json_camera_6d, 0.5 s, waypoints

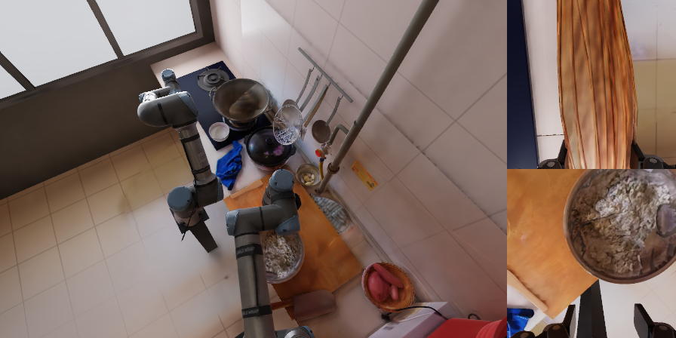R 54 178 1080, -12 47 88, -23 85 -48, 56. L -479 -382 1737, 0 47 88, -88 42 -23, 54. Camera 1419, 0 -47 -88
{"right": {"position": [0.054, 0.178, 1.080], "rotation": [0.966, 0.257, -0.005, -0.228, 0.846, -0.481], "gripper": 0.056}, "left": {"position": [-0.479, -0.382, 1.737], "rotation": [0.482, 0.773, -0.413, -0.876, 0.423, -0.230], "gripper": 0.054}}

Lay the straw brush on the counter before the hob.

{"right": {"position": [0.054, 0.178, 1.080], "rotation": [0.966, 0.257, -0.006, -0.228, 0.846, -0.481], "gripper": 0.056}, "left": {"position": [-0.462, -0.375, 1.771], "rotation": [0.483, 0.772, -0.413, -0.876, 0.424, -0.230], "gripper": 0.014}}
